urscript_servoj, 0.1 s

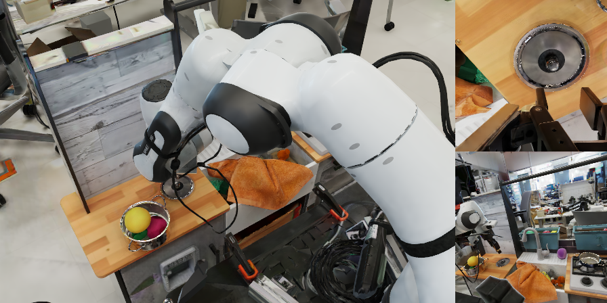R joints 29 55 -17 -100 9 162 43, 667 133 95, 19 -12 -98, 51 86 0, 38. Camera -83 422 992, 59 -36 -72, -52 -85 0
servoj([0.5135, 0.9531, -0.2926, -1.7489, 0.1526, 2.8210, 0.7485])
rq_move(146)

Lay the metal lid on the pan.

servoj([0.5023, 0.9819, -0.2846, -1.7230, 0.1532, 2.8270, 0.7470])
rq_move(145)
